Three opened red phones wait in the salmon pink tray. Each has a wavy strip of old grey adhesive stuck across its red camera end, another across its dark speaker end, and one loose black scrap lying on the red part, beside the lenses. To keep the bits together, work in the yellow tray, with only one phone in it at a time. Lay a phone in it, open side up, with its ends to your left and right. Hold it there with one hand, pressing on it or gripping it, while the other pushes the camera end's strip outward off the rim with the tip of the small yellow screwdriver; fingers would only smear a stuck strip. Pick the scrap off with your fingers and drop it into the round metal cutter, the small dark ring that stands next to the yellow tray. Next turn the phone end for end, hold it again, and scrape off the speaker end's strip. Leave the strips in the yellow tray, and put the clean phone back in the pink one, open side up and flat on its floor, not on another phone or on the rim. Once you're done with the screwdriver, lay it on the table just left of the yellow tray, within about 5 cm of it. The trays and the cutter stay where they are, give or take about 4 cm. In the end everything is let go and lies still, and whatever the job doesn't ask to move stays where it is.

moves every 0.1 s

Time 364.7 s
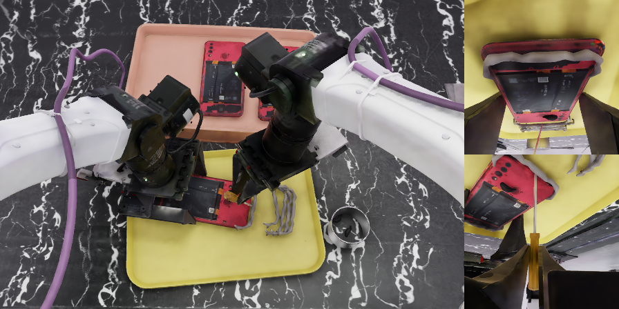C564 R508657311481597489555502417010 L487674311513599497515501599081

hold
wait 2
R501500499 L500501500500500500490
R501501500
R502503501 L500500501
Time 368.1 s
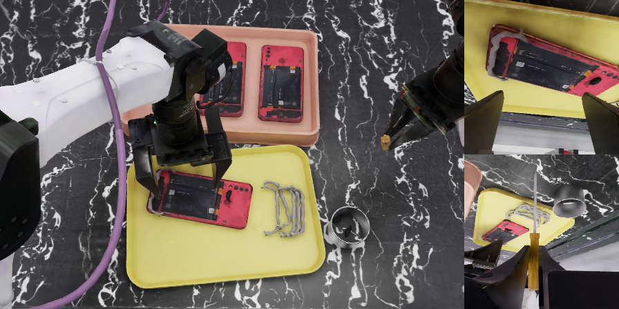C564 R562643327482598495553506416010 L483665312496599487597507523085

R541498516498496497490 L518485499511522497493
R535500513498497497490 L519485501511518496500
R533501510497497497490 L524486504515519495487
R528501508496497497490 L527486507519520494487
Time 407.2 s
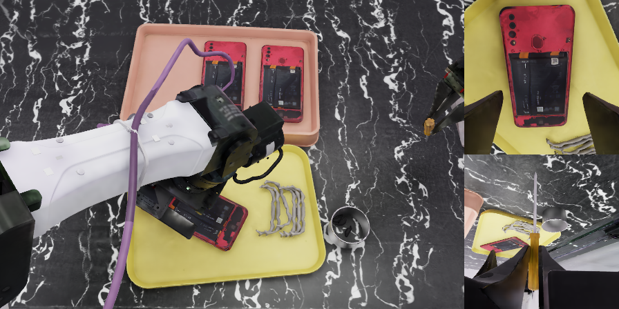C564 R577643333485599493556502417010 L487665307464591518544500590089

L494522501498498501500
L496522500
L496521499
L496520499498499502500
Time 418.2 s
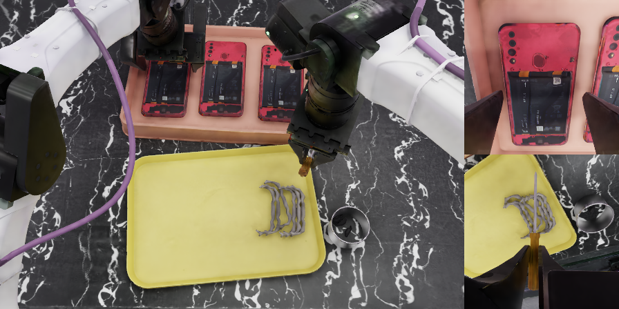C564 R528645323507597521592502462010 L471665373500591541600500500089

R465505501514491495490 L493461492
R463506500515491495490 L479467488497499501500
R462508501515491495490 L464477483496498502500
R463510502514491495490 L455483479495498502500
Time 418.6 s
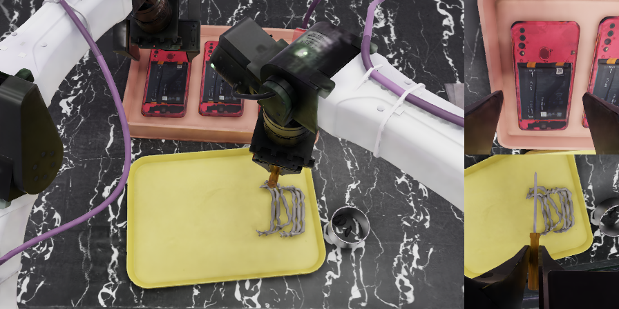C564 R516644320506594534597503476010 L468660372498592539600501502089

R460512503514490496490 L449475479498498501500
R459513505514490496490 L451465483
R457511506516490497490 L455463485504501499500
R453511507516490499490 L457466489505502499500
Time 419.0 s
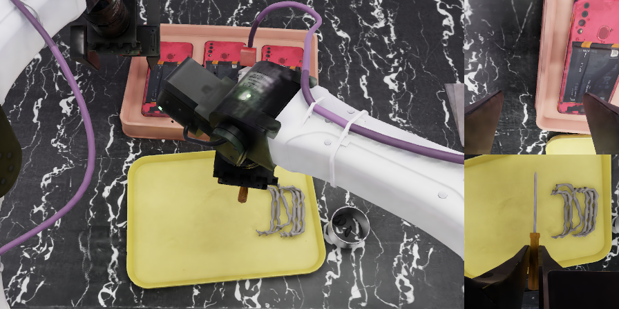C564 R504647317504590543599500489010 L452656366495593536600503507089

R449509509517489500490 L457471490505502499500
R447509511517489501490 L456476489504502499500
R461505512514492501490 L469478491504503499500
R461507511514491501490 L470476492504503499500
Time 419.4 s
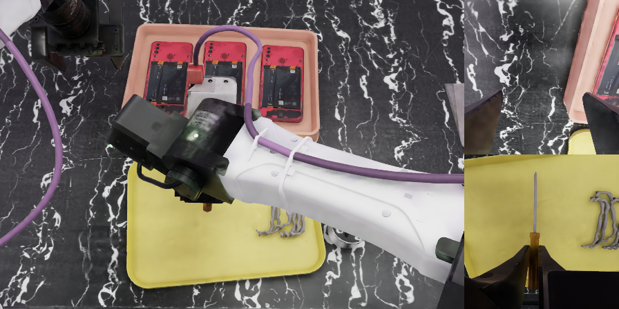C564 R491650316499585552600501501010 L439654364494593536600503510089

R459507512514491501490 L470475492504503499500
R450510512516489501490 L464476488504502499500
R457509510513491501490 L469477489504502500500
R457510509513490501490 L474478490504502500500
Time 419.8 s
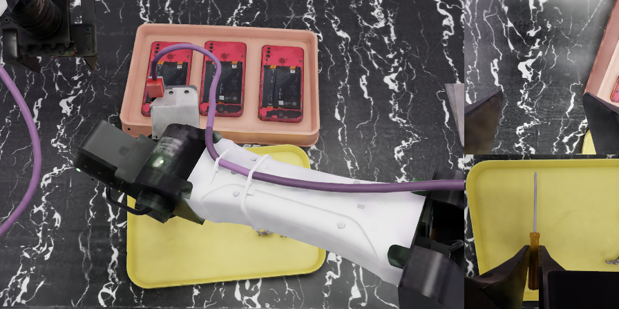C564 R481653316494581558600501510010 L430653362494593536599502511089

R456508510514490502490 L483478493504504500500
R448508511516489503490 L485481492504504500500
R456507509513491503490 L489482492503504500500
R456508508513491503490 L491483493503503500500
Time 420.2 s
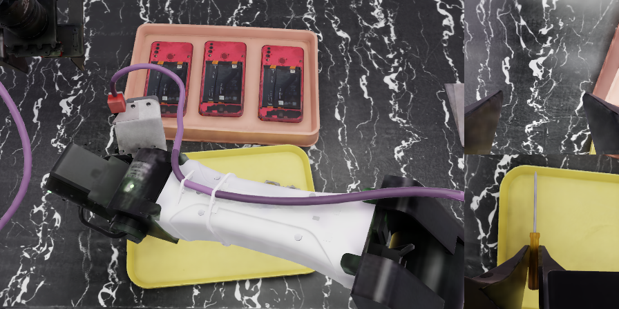C564 R469657315487576564598500520010 L426651361494593536599502511089

R459505509513492504490 L495482496504503500500
R457504511513492505490 L499482496504503499500
R460504508512492504490 L499482496504503499500
R464504507511493504490 L499482496504503499500
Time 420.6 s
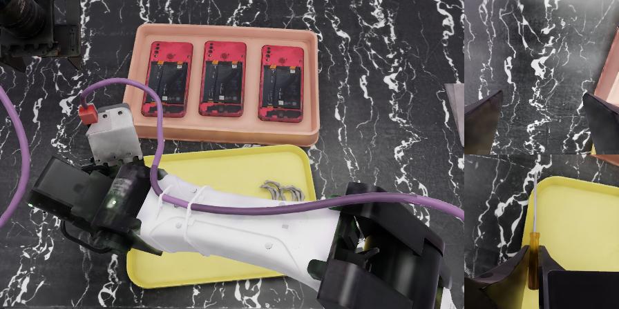C564 R459660315479571567596500530010 L425650361494593537599502510089

R469502507510494504490 L499483496503502500500
R473500507509496504490 L498489497
R476499507508497504490 L499498498
R478499507508497503490 L499504498
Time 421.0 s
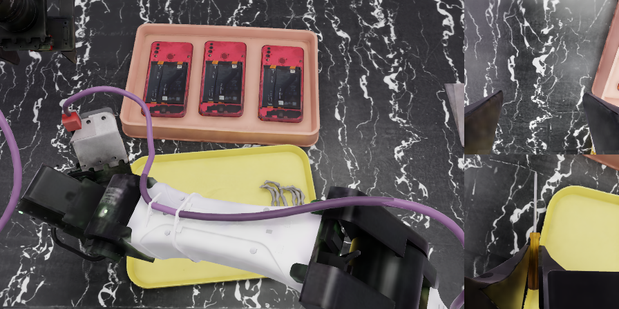C564 R454661315475568569594500534010 L425646361495591541600502508089

R479500506507498503490 L500506498
R480501505507498503490 L500506498
R480501504507498503490 L500505498
R483500504506498503490 L500505498
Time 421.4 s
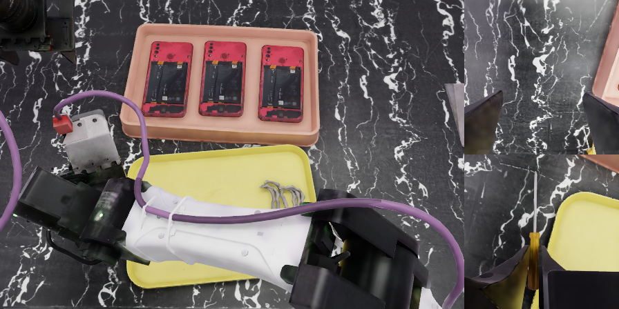C564 R451661315472566570593500537010 L425646360495591541600502508089

R486499504506499503490 L500505499
R488498505505500503490 L500505499
R489498505505501502490 L500504500
R490499504504501502490 L500504501
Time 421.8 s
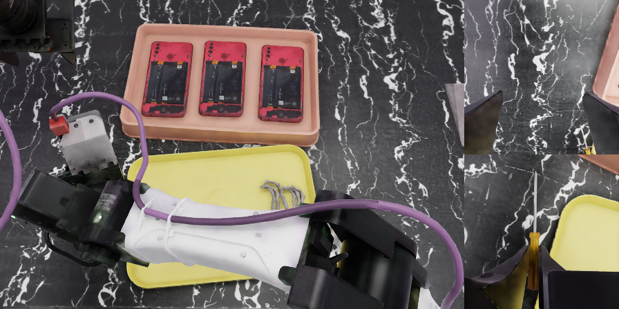C564 R450661315471565570593501538010 L425646360495592540600502508089

R491499504504501502490 L500504501
R493500503503500501490 L500503501
R495500502
R496499502 L500498501
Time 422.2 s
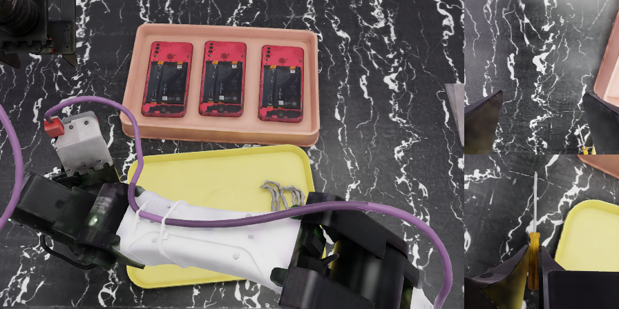C564 R448661316471563572593500538010 L425647360495592539600502508089

R498498501 L500498501
L500498501
L500498501
L500498501
L500498501
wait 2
R498509499501500501490 L500498501
R495517499503500501490
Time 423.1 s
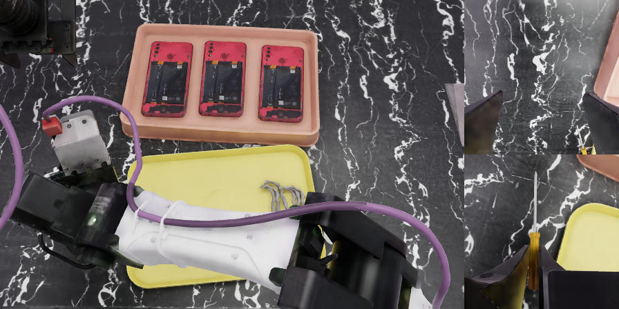C564 R447660317470561573593501537010 L425647360495592539600502508089

R496525499
R500533499
R504533499
R504526501
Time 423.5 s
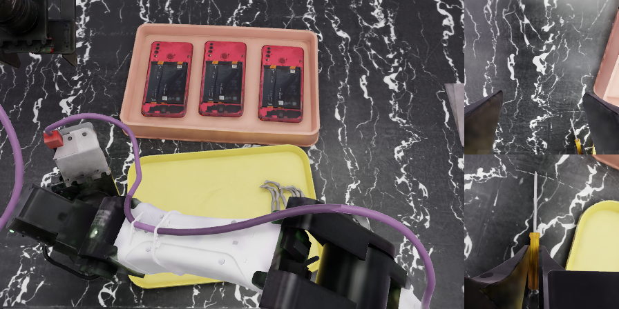C564 R446667316469560574592501538010 L425647360495592539600502508089

R504516501
R503510501
R505509501
R506510500
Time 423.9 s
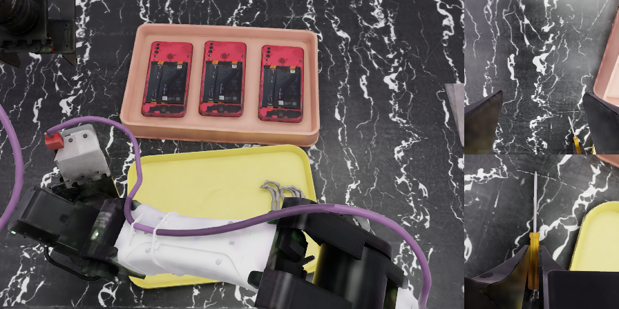C564 R445667316468559574593502538010 L425647360495592539600502508089

R506510500
R506511500
R506510500499501498514
R505508500499501498513
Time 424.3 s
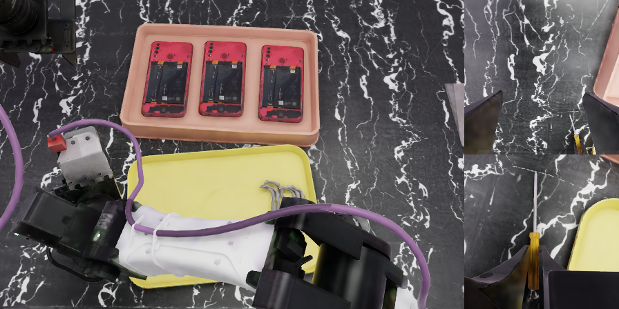C564 R446669316469559574593501538011 L425647360495592539600502508089

R503504500500500499512
R501501501
R501500501
hold
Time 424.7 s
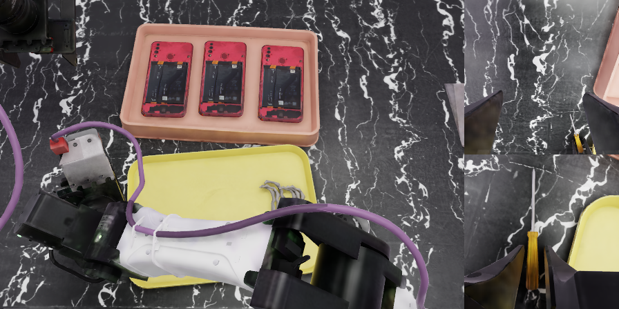C564 R446670316470560574593500538022 L425647360495592539600502508089

hold
R500489500
R500479501
R501467500
R502455500
R508440499
R513426499501500503500
